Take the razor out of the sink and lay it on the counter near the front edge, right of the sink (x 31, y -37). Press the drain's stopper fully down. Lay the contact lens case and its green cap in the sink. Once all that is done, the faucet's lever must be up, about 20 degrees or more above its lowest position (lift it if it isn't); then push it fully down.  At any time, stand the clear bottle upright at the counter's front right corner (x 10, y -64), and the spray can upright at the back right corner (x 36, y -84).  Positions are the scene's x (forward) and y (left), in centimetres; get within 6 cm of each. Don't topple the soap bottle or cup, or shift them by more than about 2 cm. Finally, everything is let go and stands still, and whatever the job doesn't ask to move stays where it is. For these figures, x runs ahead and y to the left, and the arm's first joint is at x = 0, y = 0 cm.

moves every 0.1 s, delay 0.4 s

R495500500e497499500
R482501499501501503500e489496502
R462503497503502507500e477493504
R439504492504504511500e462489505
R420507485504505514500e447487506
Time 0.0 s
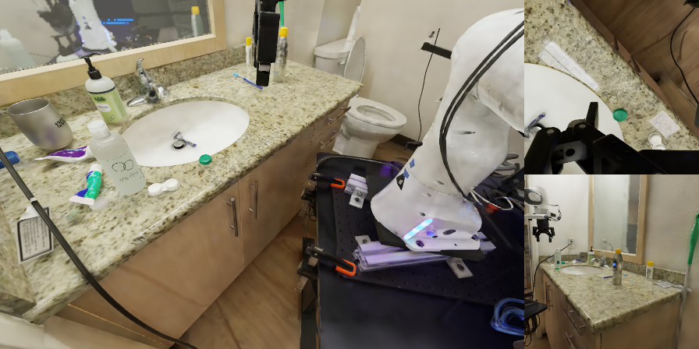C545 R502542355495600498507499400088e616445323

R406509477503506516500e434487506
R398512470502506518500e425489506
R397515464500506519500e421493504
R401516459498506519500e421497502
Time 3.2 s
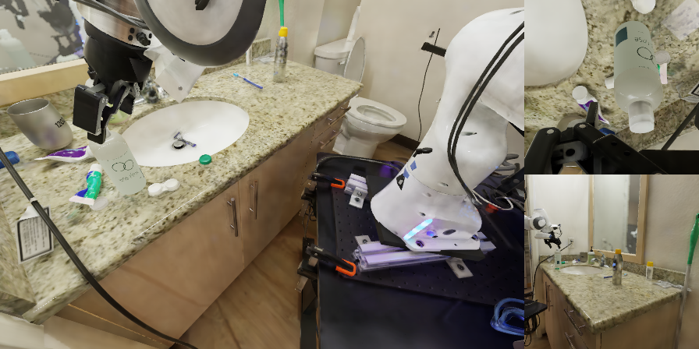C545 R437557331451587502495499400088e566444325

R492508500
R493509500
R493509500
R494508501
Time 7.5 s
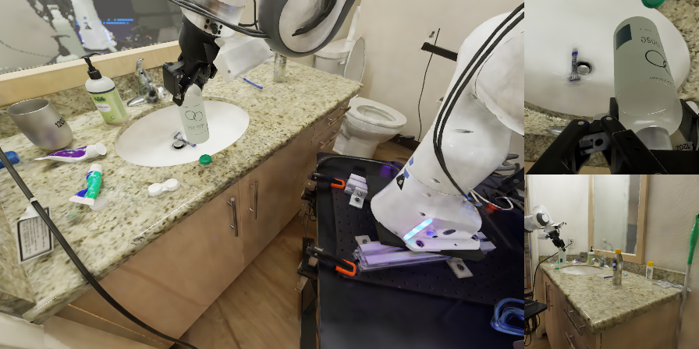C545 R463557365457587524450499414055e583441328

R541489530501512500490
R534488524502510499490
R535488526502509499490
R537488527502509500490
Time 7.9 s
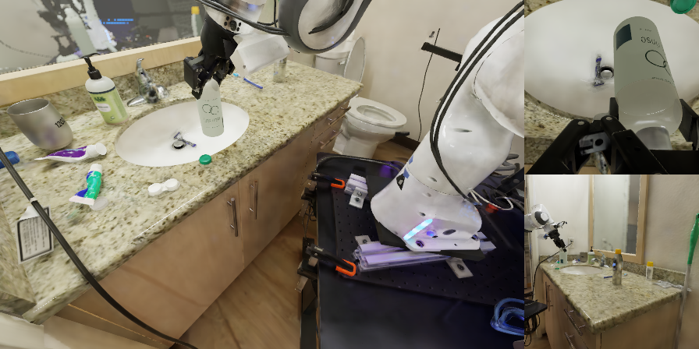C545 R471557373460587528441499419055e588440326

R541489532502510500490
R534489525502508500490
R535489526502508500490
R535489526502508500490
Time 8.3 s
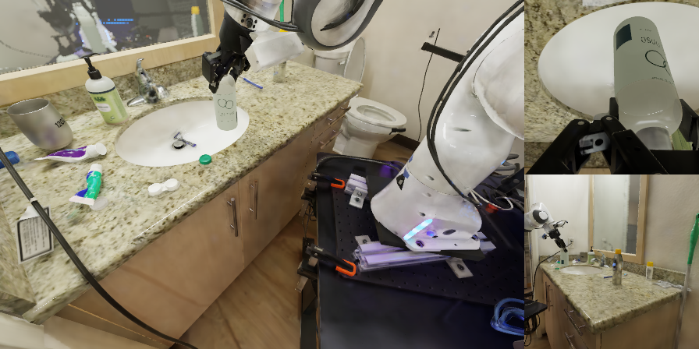C545 R480557381463587531434499425055e592440325

R540490531502508500490
R533490525502506500490
R534490526502506500490
R535490527502505500490
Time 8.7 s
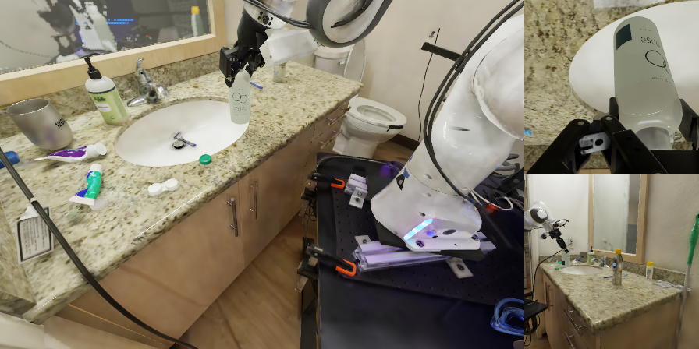C545 R488557390465587535428499431055e595440324

R539490531502506499490
R532490525502504499490
R533489526502504499490
R534490526502504499490
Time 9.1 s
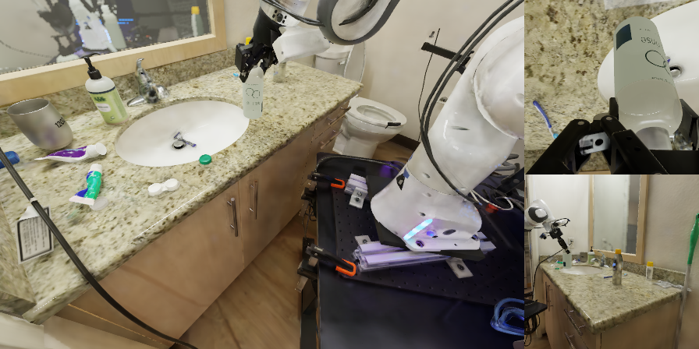C545 R497557398468587537422498437055e598441323

R538490531502505499490
R532490524502504499490
R533490525503504499490
R533490526503504500490
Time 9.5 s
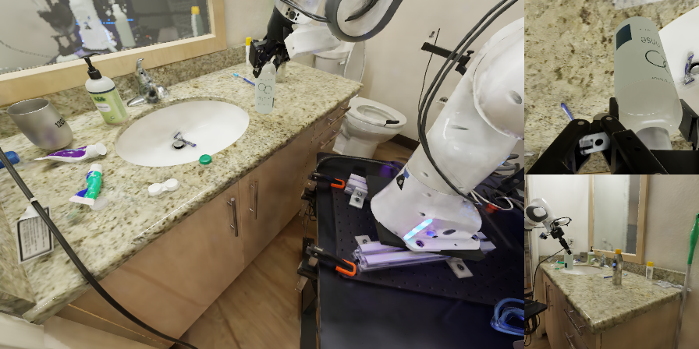C545 R505557406471587539418498443055e600441323

R537490531502505500490e515502496
R530490525502503500490e515502497
R529489527502503500490
R528488529503504500490
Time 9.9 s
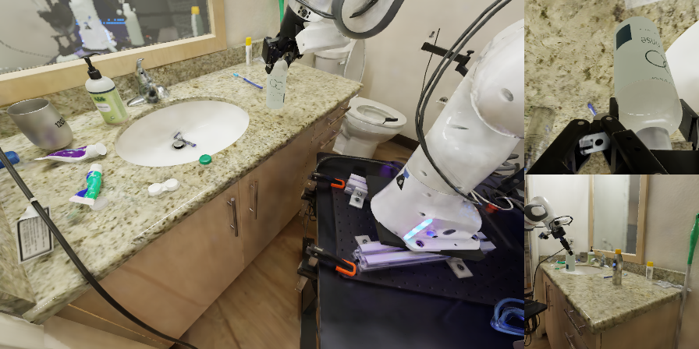C545 R514557414474588541414499448055e601441323

R530487534503505500490
R524488529503503500490
R526490531503503500490
R528492534502504499490
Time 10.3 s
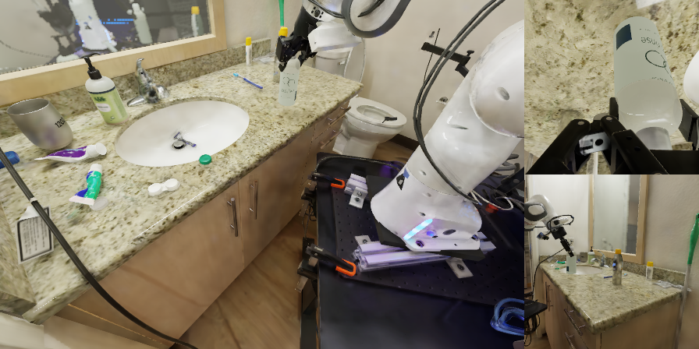C545 R524558422477588542411499454055e602441324

R532493538502505499490
R525493533502503499490
R526493534502504499490
R527493536502504500490
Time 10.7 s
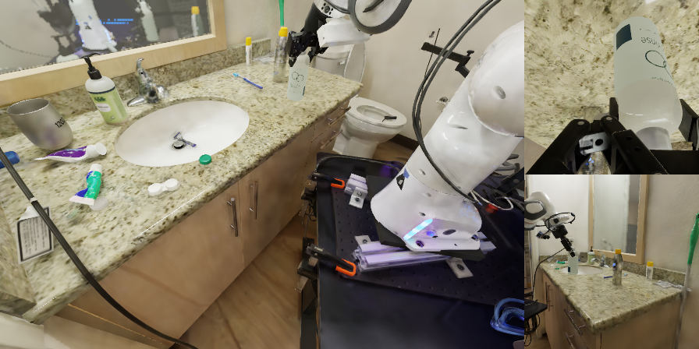C545 R533557429479587544408498460055e604441324

R531493540502505500490
R525493533502504500490
R525494534501504500490
R525494535501505500490
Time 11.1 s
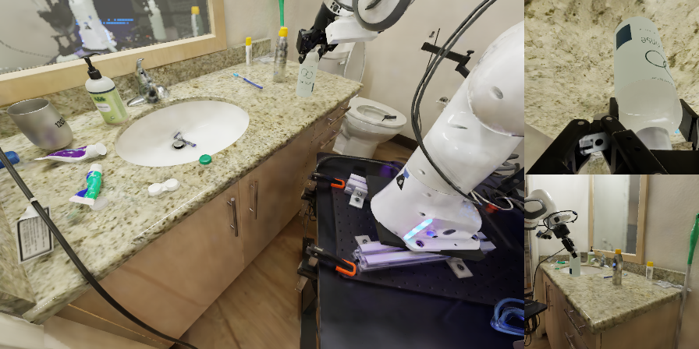C545 R541557437483587545406499465055e603441326

R529494540501505500490
R522493533502504500490
R522494534502504500490
R523494535502504500490
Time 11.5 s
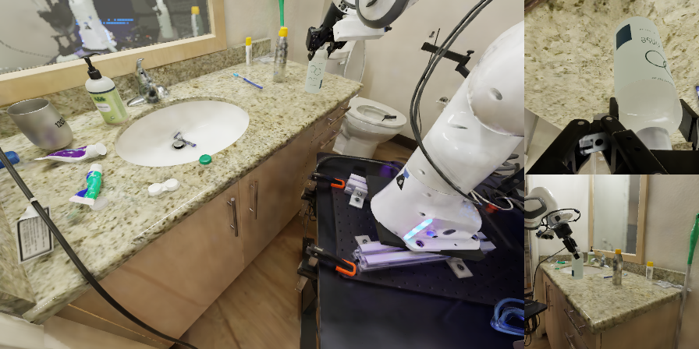C545 R550557445486587546404499471055e602441330

R528494539501505500490
R522494534501504499490
R523493535501504499490
R524494536501504499490
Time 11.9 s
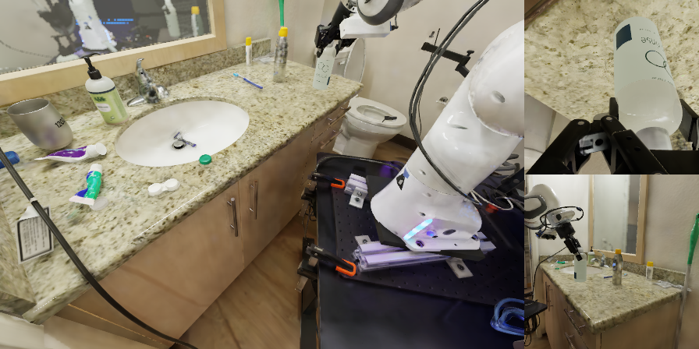C545 R559557453489587547402499478055e600441334

R528494540501505500490
R522494533502503499490
R523494535502504499490
R524494536502504499490
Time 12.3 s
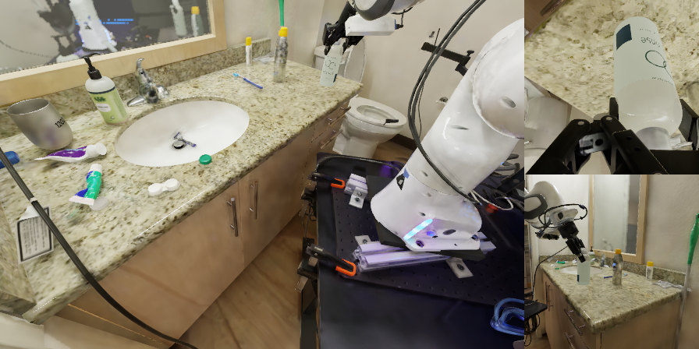C545 R567557461492587548401499484055e597442338

R529494540502505499490
R522494534502503498490
R522500534501503497490
R521506532500503498490
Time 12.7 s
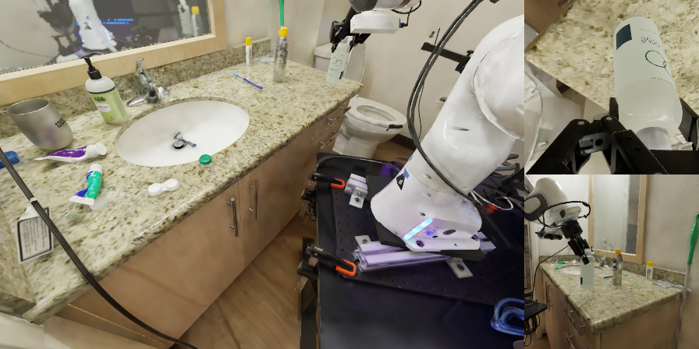C545 R576558469494587548400498491055e591443343

R522509532499503499490
R520509529499503500490
R512511523
R503513516
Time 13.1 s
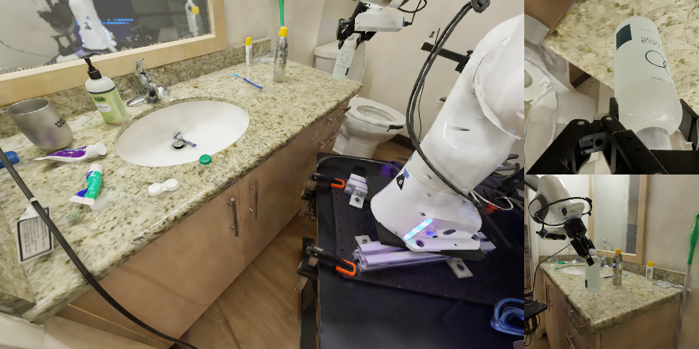C545 R584557478498586550400499497055e582444349

R497513511
R495511509
R495508509
R496505509
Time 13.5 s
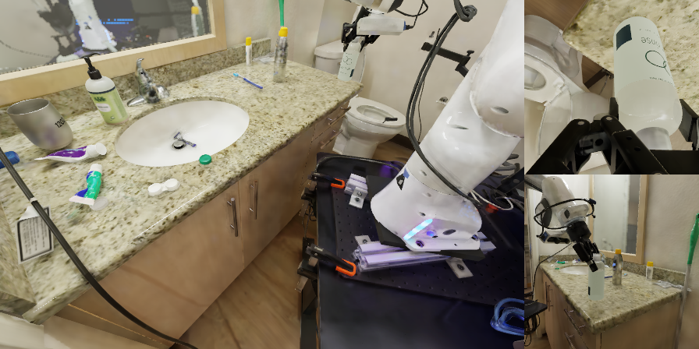C545 R591561484502587550400501503055e576448356

R496503508
R496501508
R496500507
R496500506
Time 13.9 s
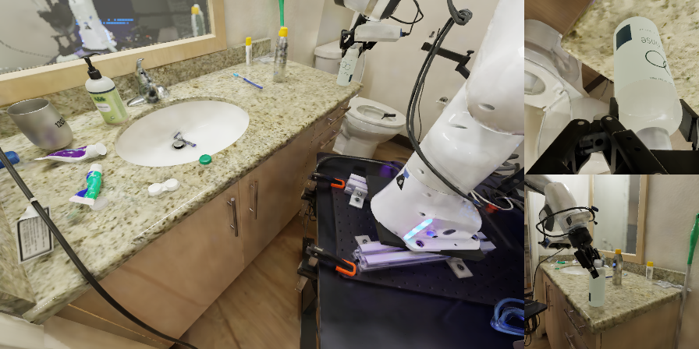C545 R592566484502587549400501503055e574450360

R496502505
R496501505
R496501504
R496501504
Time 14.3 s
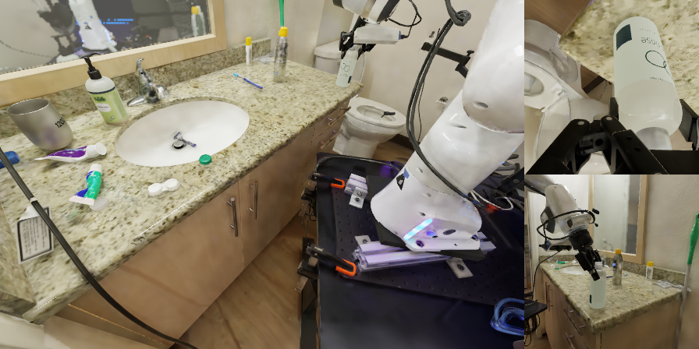C545 R592568485502587549400501502055e574451361

R496501503
R496501503
R497501503
R497501502
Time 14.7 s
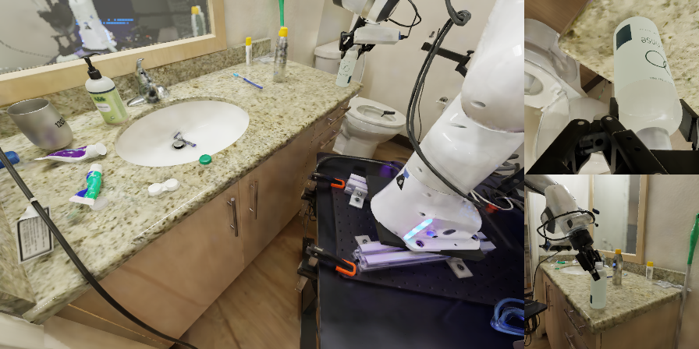C545 R592568486501587549400500502055e574451362

R498501501
hold
hold
hold
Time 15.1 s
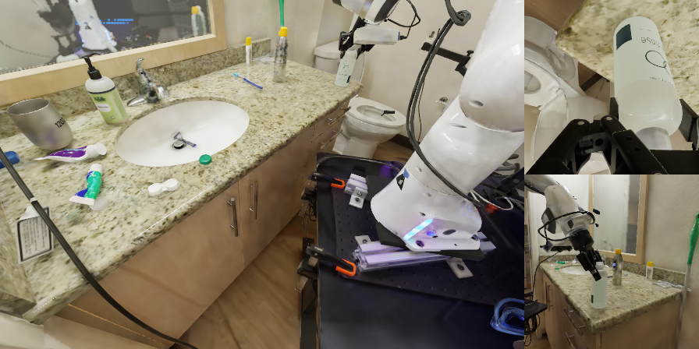C545 R591568486500587550400500501055e574451362

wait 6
R500501498499500500533
R500501498499500500533
R500501498499500500533
R500499499500500500524
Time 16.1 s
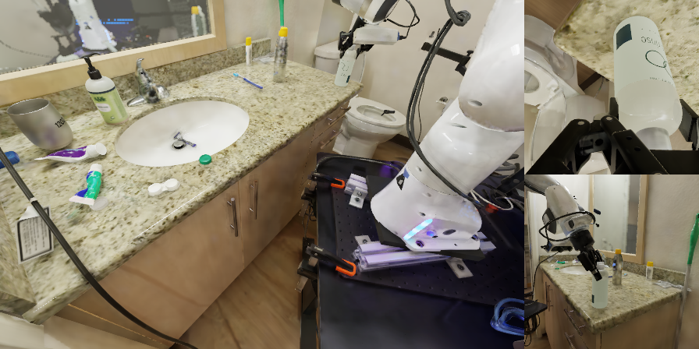C545 R591568487500587550400500501055e574452362

R499486493500500500515
R499473486500500500505
R494455476
R488447469500499503500
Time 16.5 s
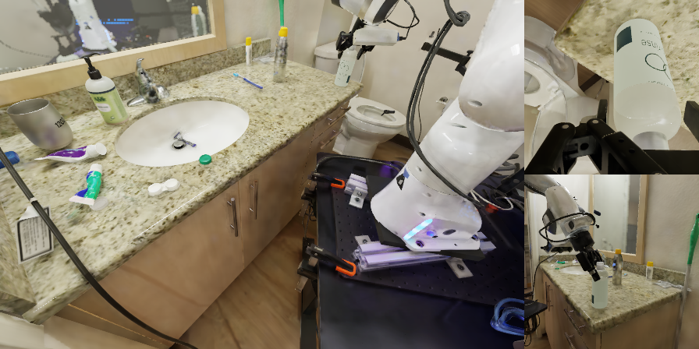C545 R591569487500587550400500501073e573452363

R484456465499498506500
R471470467498495508500
R462481472497492508500
R454484479498490507500
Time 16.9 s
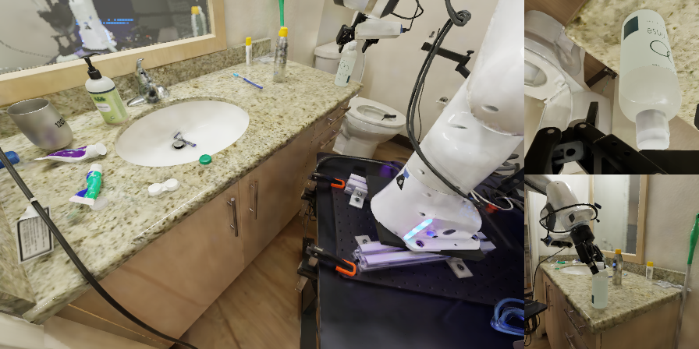C545 R592561487505586551400506500088e574450358

R449486485498490505500
R448488490498490504500
R448489493498490504500
R463492495499493503500
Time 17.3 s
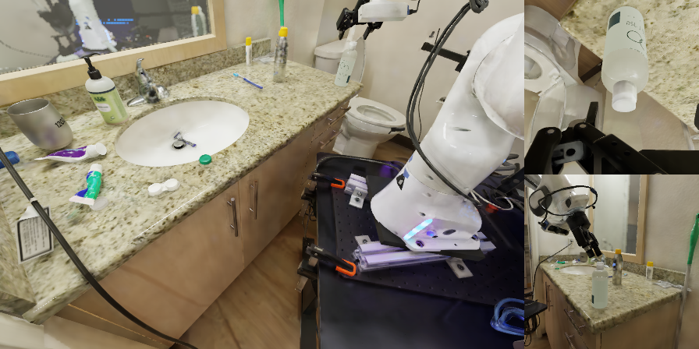C545 R585551481501586551400504495088e583444347

R464491498499493502500
R462491499499493502500
R456490500498492502500
R466491501498493501500
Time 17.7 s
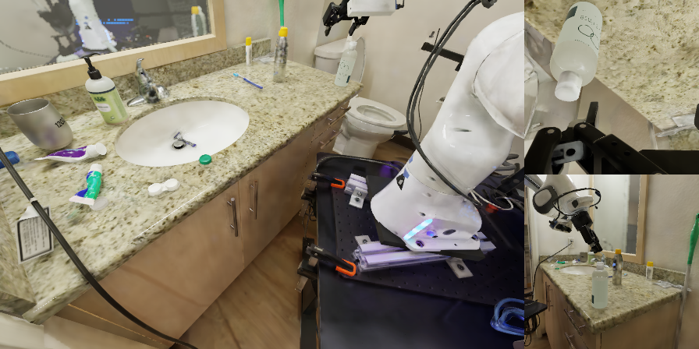C545 R572548479495586550401502486088e587443345

R465492502499494500500
R464493504499494499500
R458494504499493499500
R468496504499495499500
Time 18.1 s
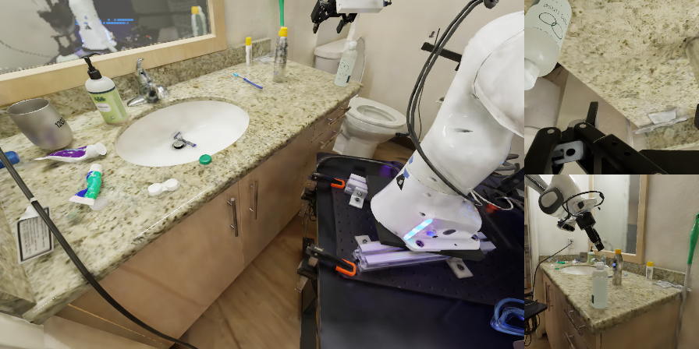C545 R560547478490586549402500479088e585443345

R467496505499495499500
R469496505499495499500
R468495505499495499500
R470495505500495499500
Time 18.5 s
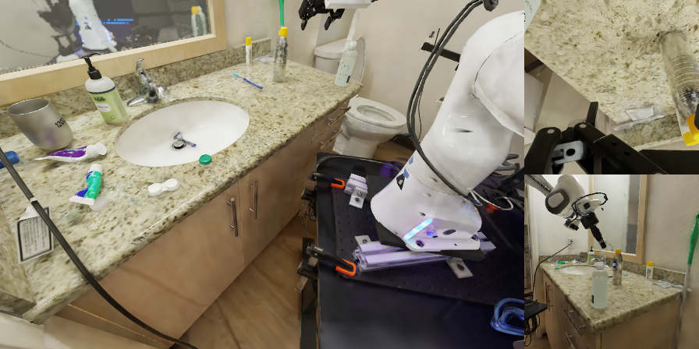C545 R547545478486586548404499473088e582443345

R477496505500496499500
R482496504499497499500
R485497504499497499500
R487496504
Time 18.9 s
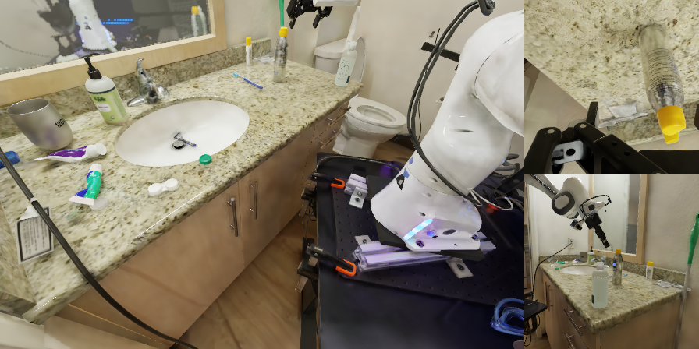C545 R537544479484586548405499468088e577444346

R488496503
R489497503499497500500
R489497503
R490497503
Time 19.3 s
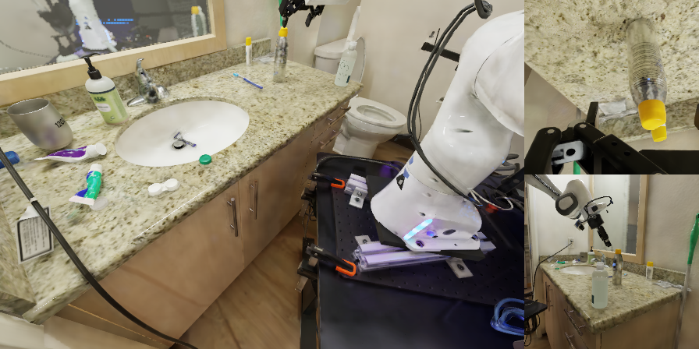C545 R531543479483586547406500466088e573445346

R492497503
R495497503
R498497503
R499498502
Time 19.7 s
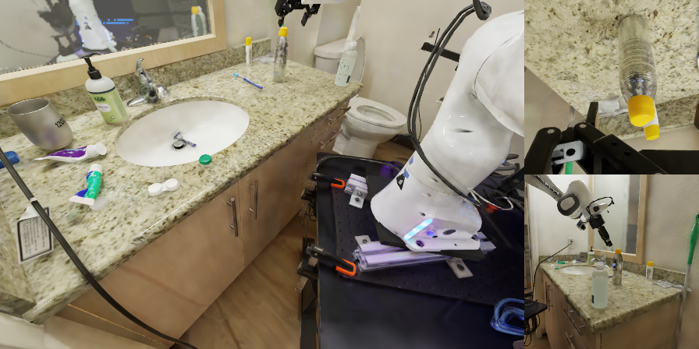C545 R528543479482586547407500464088e572446347

R500498502
R500498502
R500498502
R500498502
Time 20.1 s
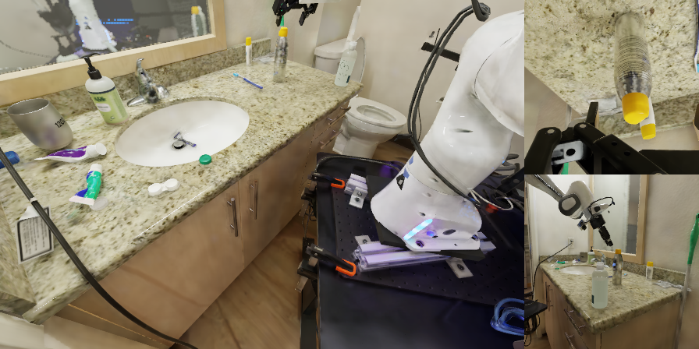C545 R526543480482586547407500463088e571446347

R501498502
hold
hold
hold
hold
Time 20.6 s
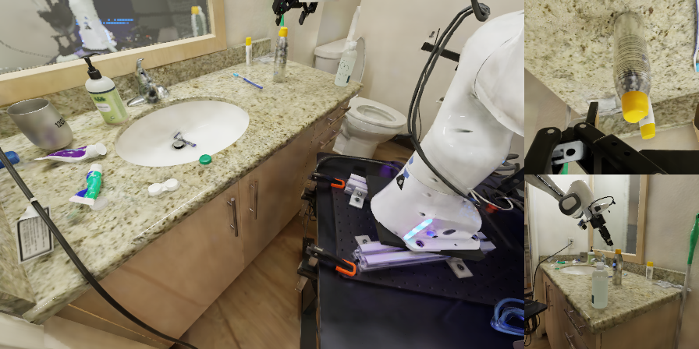C545 R526542480482587546407500463088e571446347

hold
R498509504
R496518509
R494528515
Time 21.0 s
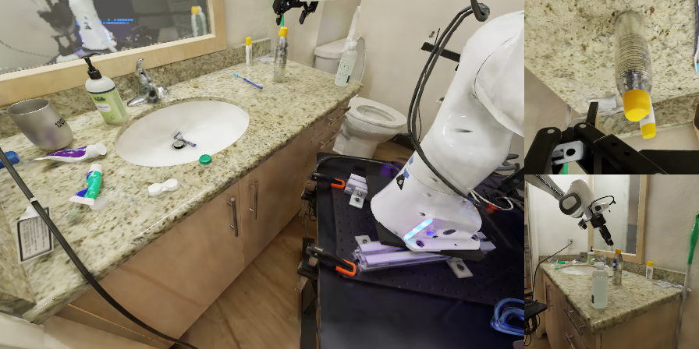C545 R526542480482587546407500463088e570446347

R494532519
R495530521
R496525521503500498500
R498515518504500499500
R498510516504500499500
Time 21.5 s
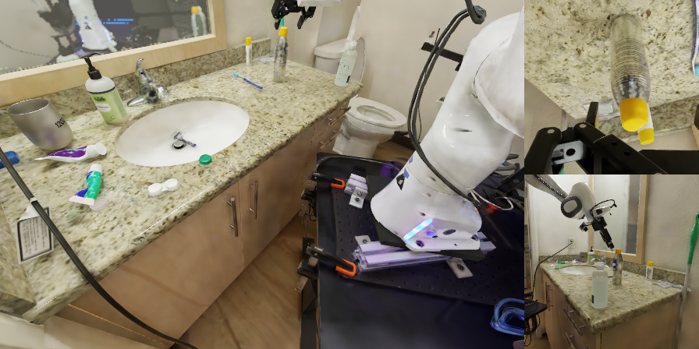C545 R525546481480587544407498463088e568447349

R499506514504501500500
R499505512503501500500
R499505511503501500500
R499505511503501499500
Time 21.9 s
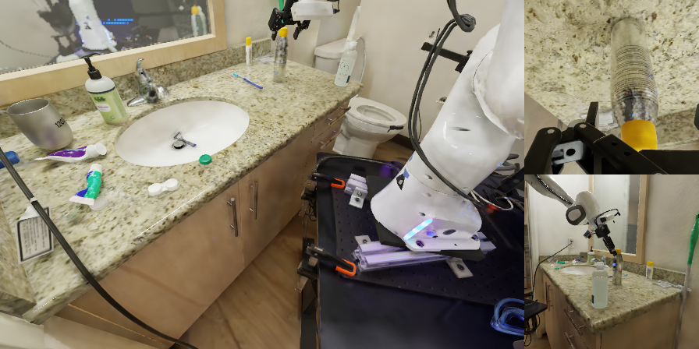C545 R523556485481588543407499462088e561452355

R499505510503501499500
R500504510504501499500
R500504509504501500500
R501501508504500500500
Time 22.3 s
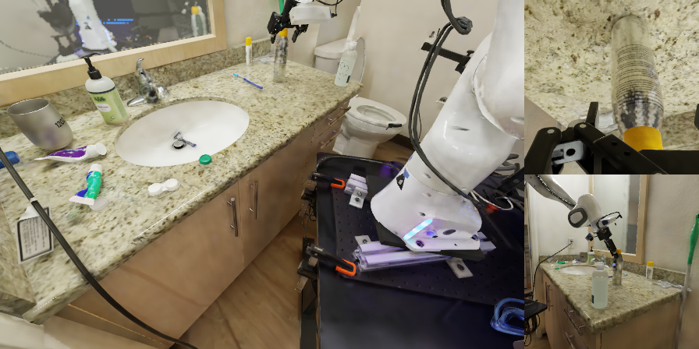C545 R523558487481588543407498462088e559454357

R501499507503500500500
R502496506503500500500
R501495505503501500500
R501496504503501500500
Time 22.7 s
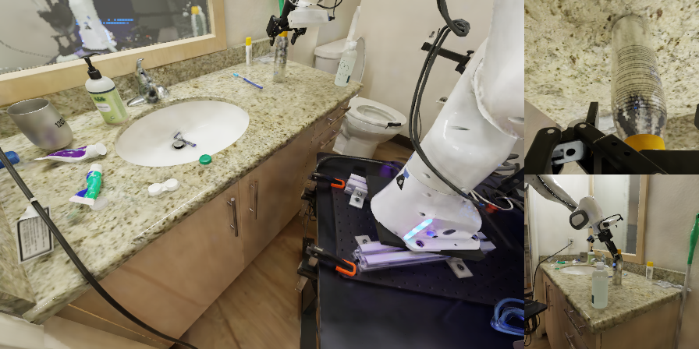C545 R522561488481588543407499462088e558455359

R501496504503501500500
R501497503
R501498502
hold
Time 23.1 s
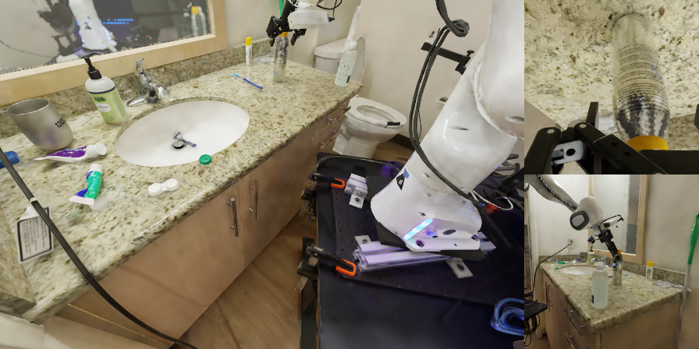C545 R522561489481588544407499462088e557456359

hold
R501501499
R501501498
R500501498
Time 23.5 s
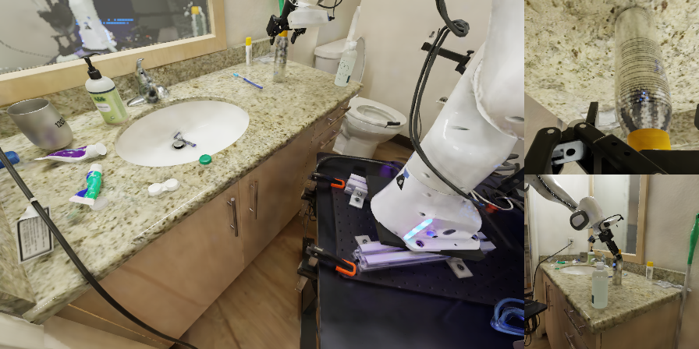C545 R522560490481587546407500462088e557456359

R500501498
R500501498
hold
hold
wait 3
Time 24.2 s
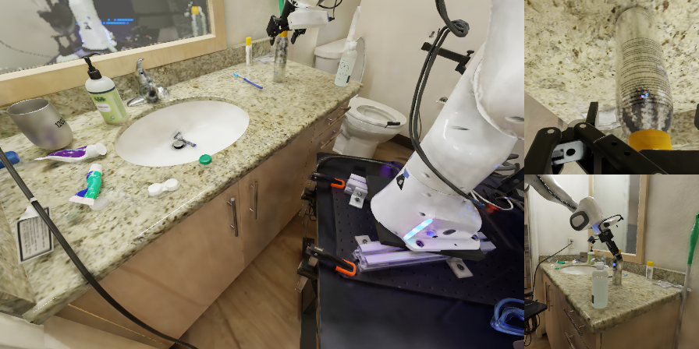C545 R522560490481587546407500463088e557456359

R500499499500500500460
R500499499500500500460
R500499499500500500460
R500499499500500500460
R500499499500500500460
R500499499500500500460
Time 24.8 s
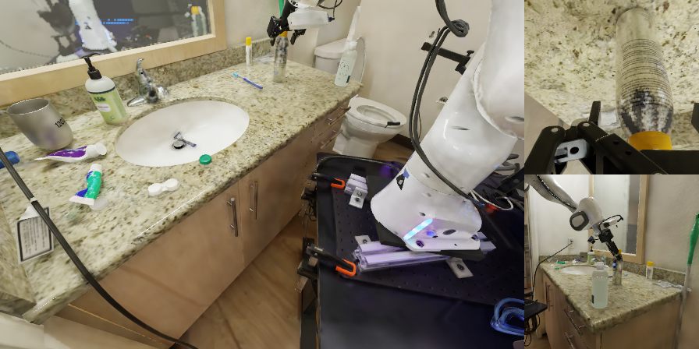C545 R522560490481587546407500463079e557456359

R500499499500500500460
R500499499500500500460
R501486504500500500460
R502473509
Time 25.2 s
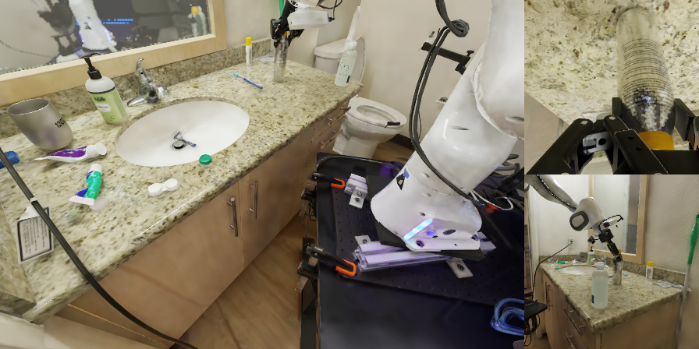C545 R522560490481587546407500463051e557456359

R506459525500502500490
R509449540499503500490
R511459549498504500490
R513474555499504499490
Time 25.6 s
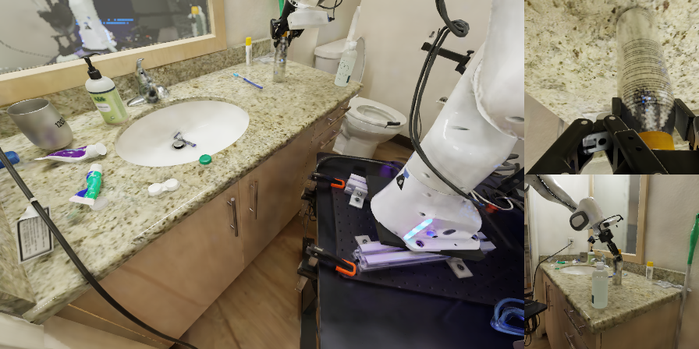C545 R523560490482587547407500463051e557456359

R514491558499505498490
R510502548499504496490
R506508549499503497490
R504508552499502497490
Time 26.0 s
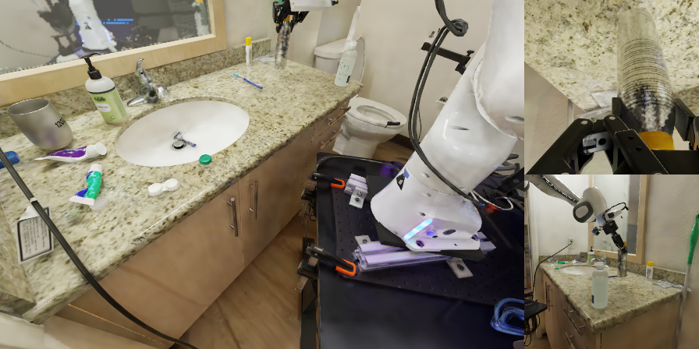C545 R525548498481586547406498466051e559456360

R505506557499502498490
R504504549
R505504550499502499490
R504505552
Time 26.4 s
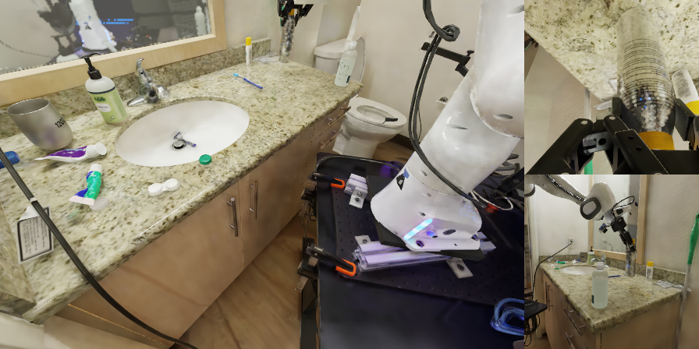C545 R529547510484586548404499471051e557461367

R504505556499502500490
R502505547
R503510548
R501514547499501500490
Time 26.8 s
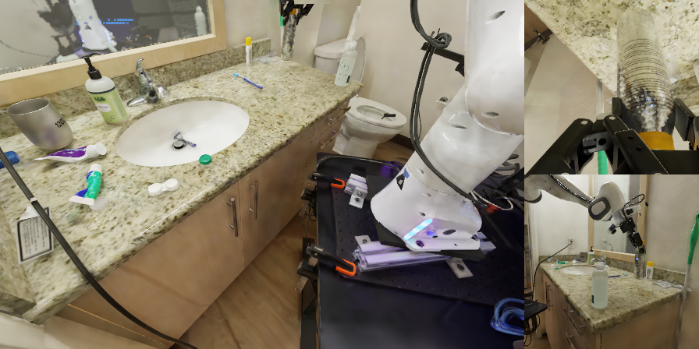C545 R533548521487586549404501473051e556468376

R501516546
R501516542499501501490
R499520532
R496521523
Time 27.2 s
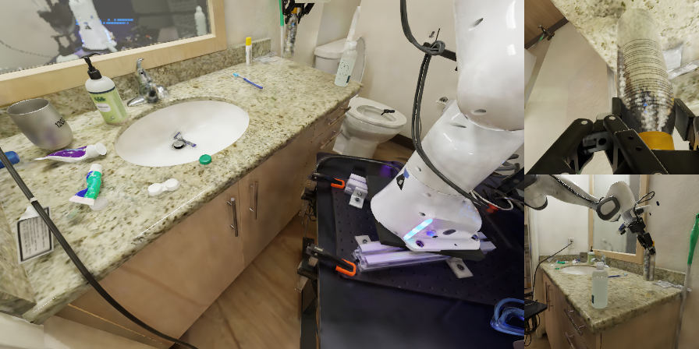C545 R535548531488586549403501476051e557476383

R494521515
R493519510
R494516507
R495513507
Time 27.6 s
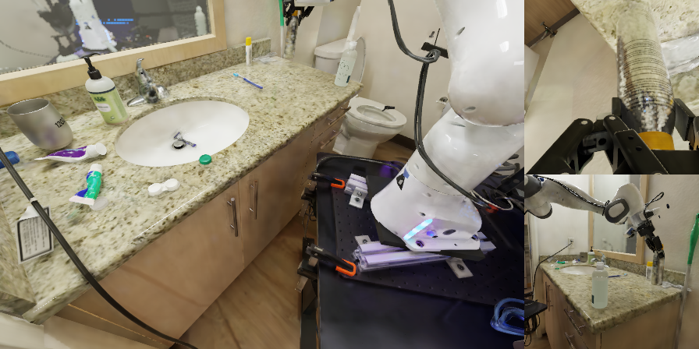C545 R538552541489586549402500478051e560487392

R496511506
R497510506
R497510505
R497509505
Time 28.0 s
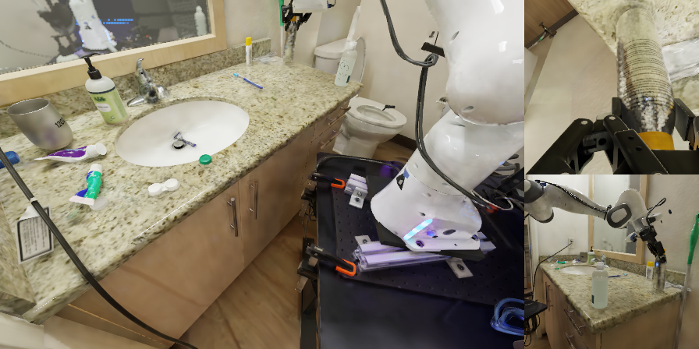C545 R537557544489586549402501478051e560493395

R497508505
R497507505
R497505506
R497504506
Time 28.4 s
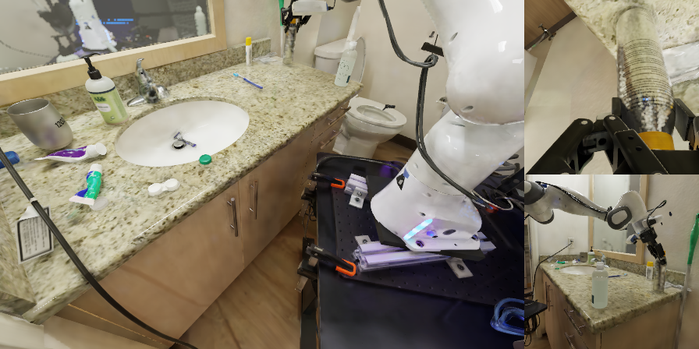C545 R537559544489587549402500478051e560494395

R497504506
R497504506
R497504505
R497503503
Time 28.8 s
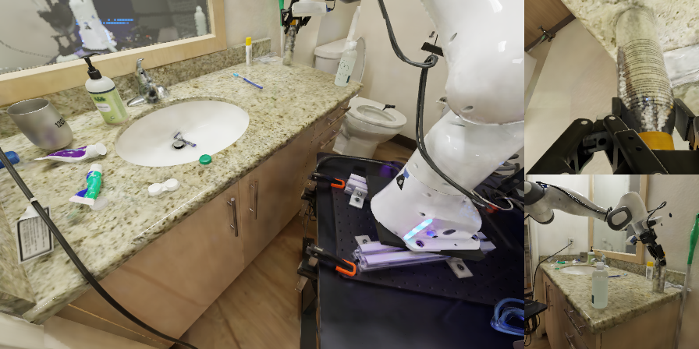C545 R537560544489587548402500478051e560495395

R498503501
R498503499
R499503498
R500503497
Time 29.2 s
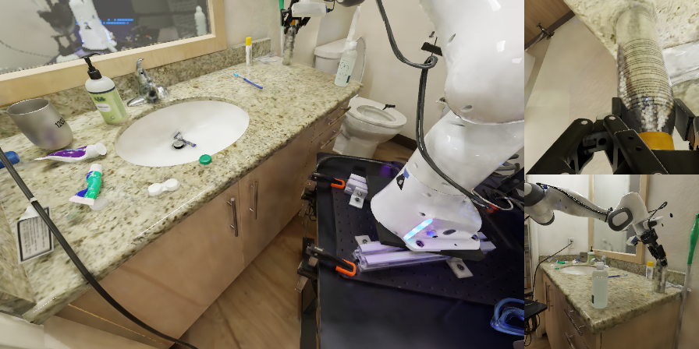C545 R537560545488586549403500478051e561496396

R500503497
R500503497
R500503497
R500503497
